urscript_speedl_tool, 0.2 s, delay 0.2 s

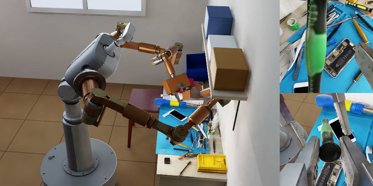R 283 1087 1532, -35 67 66, 93 21 29, 15. L 258 1121 1561, 39 74 -55, -81 -1 -58, 50. Base. Camera 1325, 0 56 83, 100 0 0

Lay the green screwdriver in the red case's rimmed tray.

speedl(in_tool([-0.003, -0.005, -0.001, 0.02, -0.01, 0.00]), a=5) # right
rq_move(227) # right
speedl(in_tool([0.002, -0.021, 0.002, 0.03, 0.01, -0.01]), a=5) # left
rq_move(219) # left
set_base([0.000, 0.000, 0.00])
